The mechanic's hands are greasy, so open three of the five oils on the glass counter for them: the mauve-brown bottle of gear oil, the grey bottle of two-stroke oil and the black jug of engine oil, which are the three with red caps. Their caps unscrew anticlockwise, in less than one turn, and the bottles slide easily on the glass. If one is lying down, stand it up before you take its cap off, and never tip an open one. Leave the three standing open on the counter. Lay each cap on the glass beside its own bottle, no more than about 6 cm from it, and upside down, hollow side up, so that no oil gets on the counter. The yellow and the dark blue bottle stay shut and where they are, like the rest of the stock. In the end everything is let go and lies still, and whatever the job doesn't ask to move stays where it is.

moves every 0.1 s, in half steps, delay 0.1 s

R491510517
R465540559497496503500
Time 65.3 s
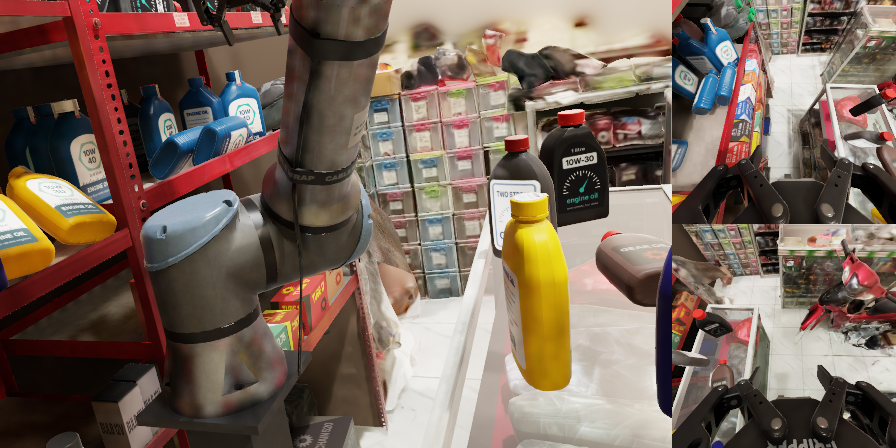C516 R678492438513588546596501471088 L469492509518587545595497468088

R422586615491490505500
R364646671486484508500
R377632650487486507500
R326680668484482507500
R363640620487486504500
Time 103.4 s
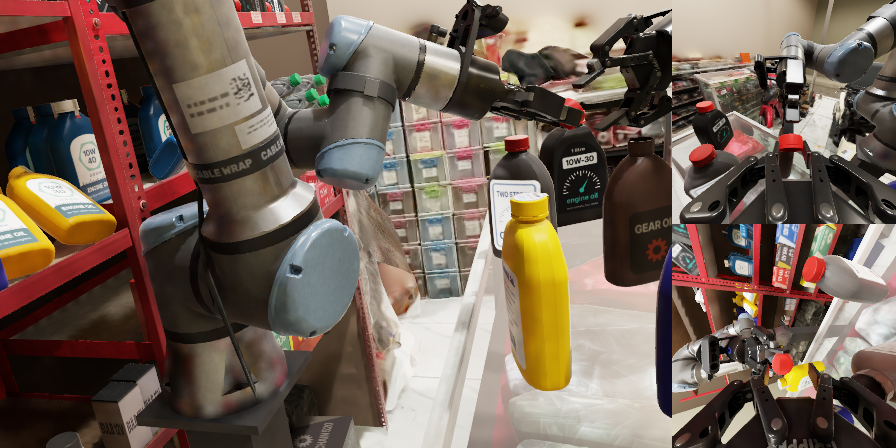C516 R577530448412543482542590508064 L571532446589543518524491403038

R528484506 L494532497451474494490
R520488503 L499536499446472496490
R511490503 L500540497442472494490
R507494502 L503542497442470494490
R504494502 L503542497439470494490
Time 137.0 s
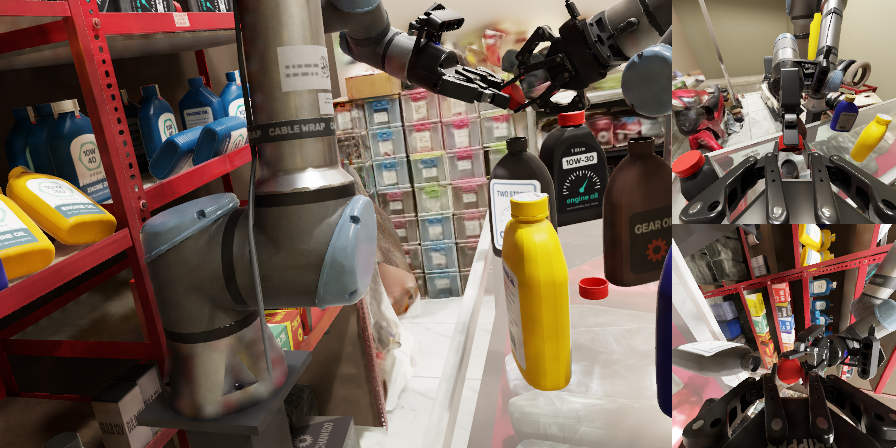C516 R563527489430542558468409526039 L565529487569543442435500424039

R499502499497500500525
R499502499499500499525
R500504500499500499515
hold
R510496493 L491498505
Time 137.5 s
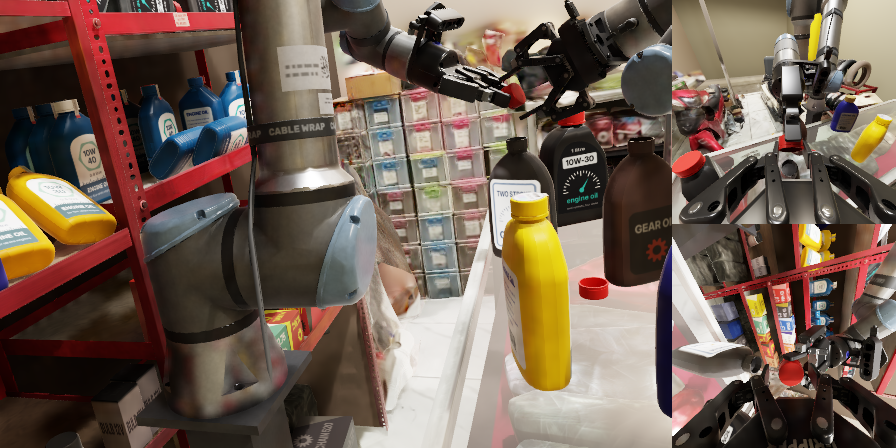C516 R563528489430542558468409527064 L565528487569542442436500424039

R517490486 L484492512
R526486481 L483494508506500497490
R532486478 L484496504514502495490
R533486480499502501500 L487500495520502492490
R534486481497502503500 L490502490524502491490
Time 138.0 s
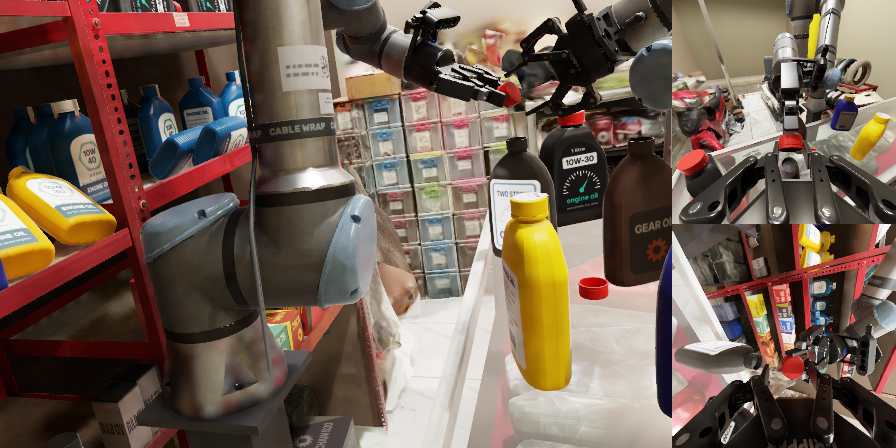C516 R565526487430542558467409527064 L564528488569543442435502424039

R536490488494502506500 L493506481529504489490
R537492492491502505500 L498508477533504488490
R537494498490502507500 L502512470537506487490
R537498504488504508500 L505516465540506484490
R538500511484504509500 L509518461543506484490
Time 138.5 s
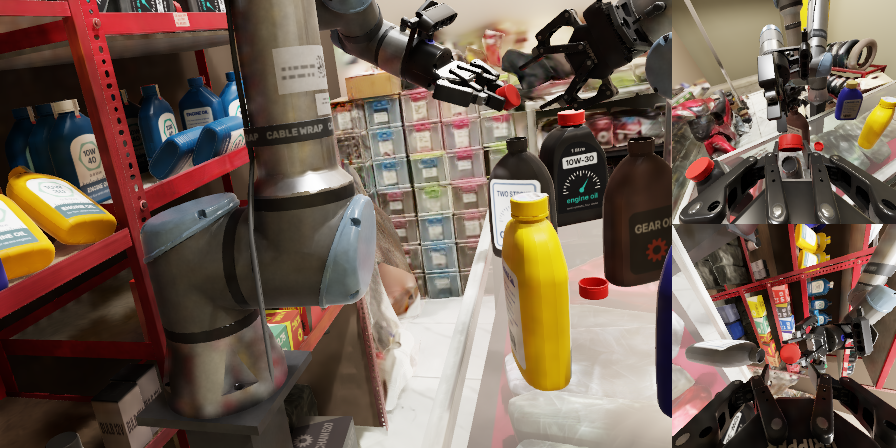C516 R571524485430543557470410530064 L563529485571548448434518427039

R538502517483504511500 L510518458544506483490
R538504522481506512500 L510518458544506483490
R538506525480506514500 L511518456546508484490
R537508528480506514500 L511518456546508484490
R537508528480506514500 L511520456546508484490
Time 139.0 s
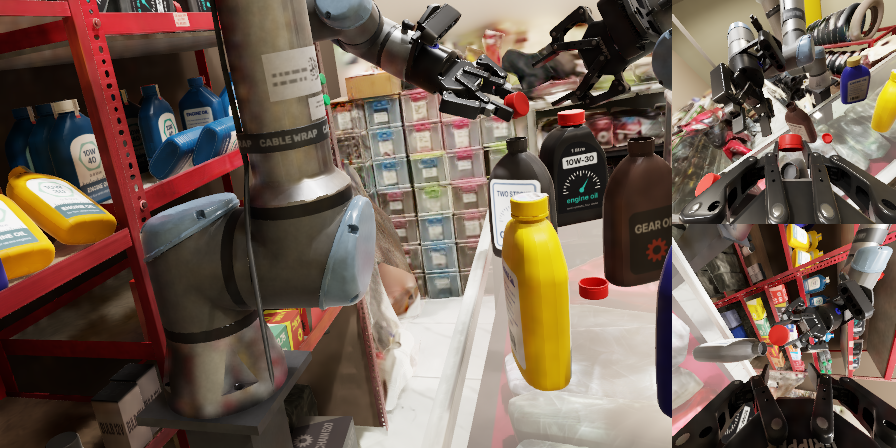C516 R576524488429544555476411539064 L565531479574552457435539435039

R539510529480506514505 L511520456547508486490
R539510529478506512505 L511520456546508487490
R539510529477506514506 L511520459546508487490
R539510529477506514506 L509522461547510488490
R539510529477506514500 L508526465546510490490
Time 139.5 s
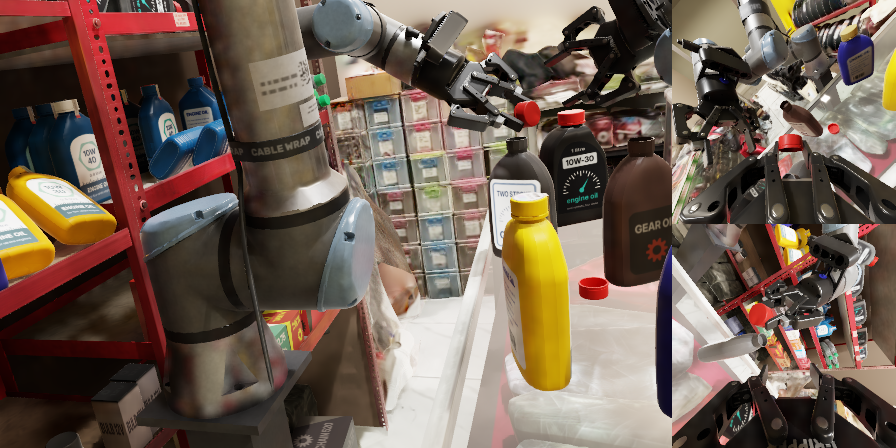C516 R582525492427544553483414549069 L566534473576556467436558450039

R539510529478506512500 L506528469547510491490
R539510529478506512500 L506532475548510493490
R539510529478506512500 L505534479547510494490
R537512528478506512500 L503538483548510496490
R536512529478506512500 L502542487547512497490
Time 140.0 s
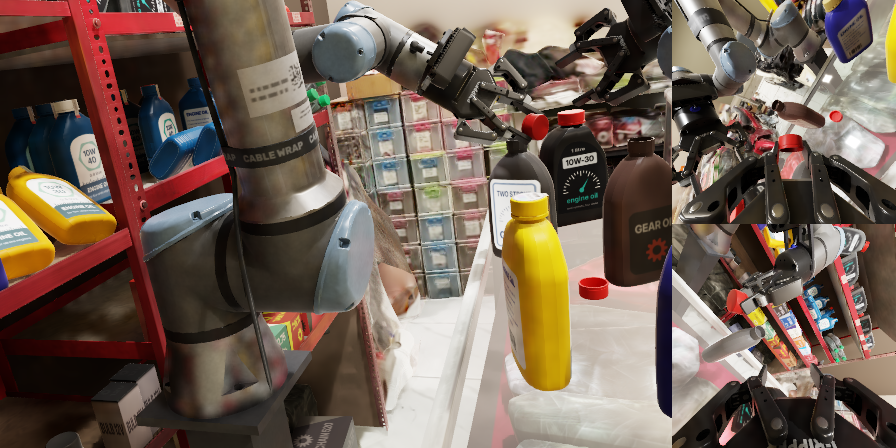C516 R587527496426545550490420559070 L568539469577559477437571469039

R535514528478506512500 L500544492547512497490
R535516528477508514500 L499546496547512497490
R533520526477508514505 L499548499547512500490
R533524526477508514505 L500550500547512500490
R532528525478506512506 L500550500547512503490
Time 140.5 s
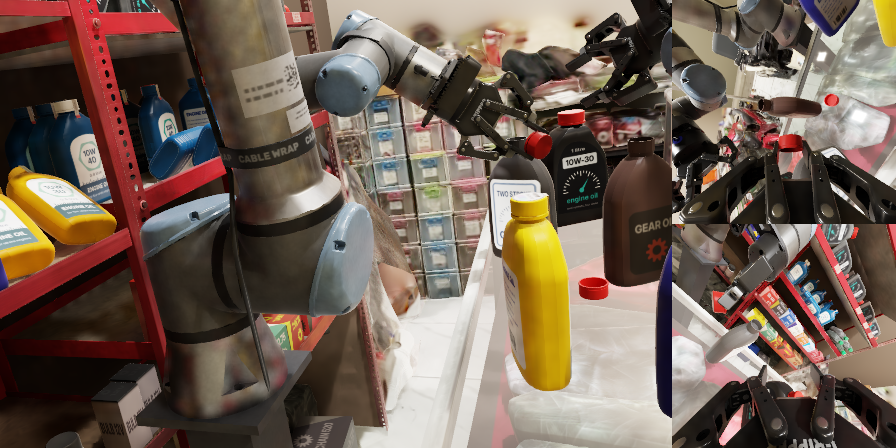C516 R592528500425546547498427568070 L568545468577562488437577492038

R531530523478506512506 L500550500547514503490
R529532522477506511500 L500550500547514503490
R528534521477506511500 L499550501547514505490
R526536519477508511500 L497550500547514505490
R526538519477508511500 L497550500547514505490
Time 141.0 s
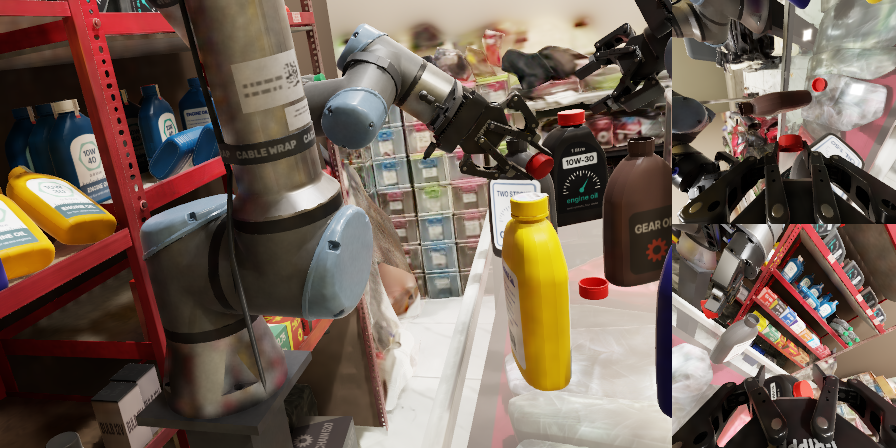C516 R597533504423547544504435576076 L568552468576565498436575515038

R526538519477508511500 L497550500547514505490
R526540519477508511500 L499550501547514505490
R526540519477506511500 L499550501545514507490
R526540519477506511500 L499550501546514508490
R526538519477506511500 L497550500545514510490
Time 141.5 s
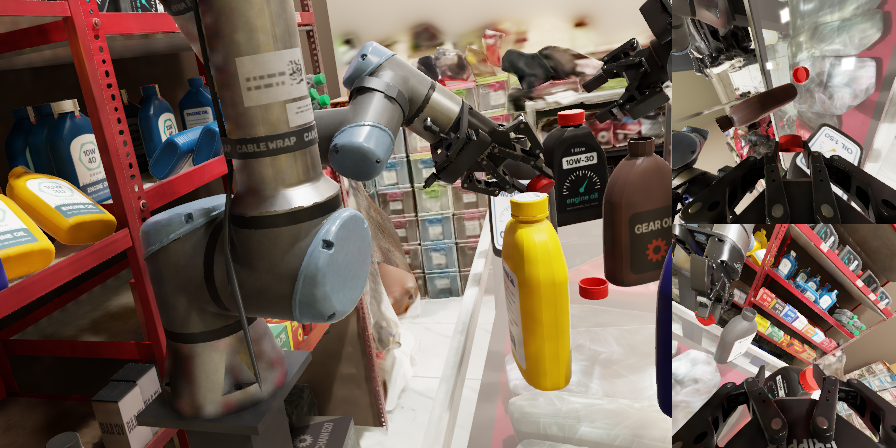C516 R600538507422548542511445583076 L568560469574566509436567537038

R526538519477506511500 L499550499545514510490
R526538519477508511505 L499550499545514512490
R526538519477508511505 L499550499545514512490
R526540519476508509506 L497550500543514514490
R526540519476508509506 L499550501543514514490
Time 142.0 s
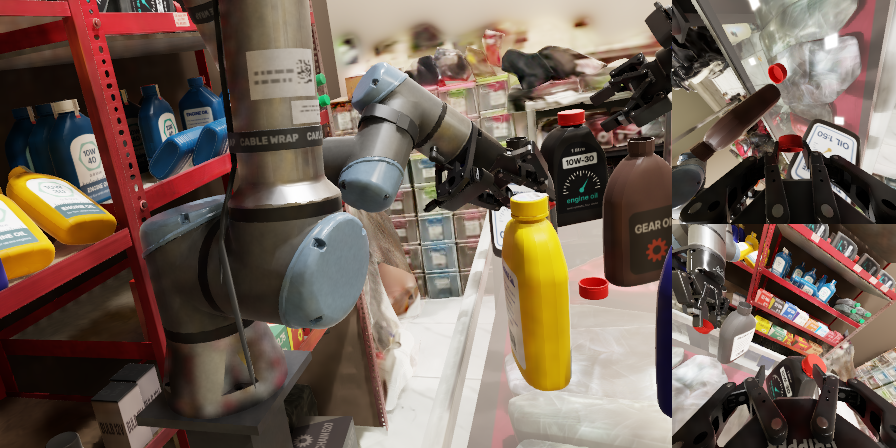C516 R604543509421548539516456588078 L568567469572567520436552556038

R526540519476508509500 L499550501543514517490
R526538519476508509500 L499550501543514517490
R526538519477506508500 L497550500542514518490
R526538519477506508500 L497550500543514520490
R526540519477506508500 L497550500542514518490
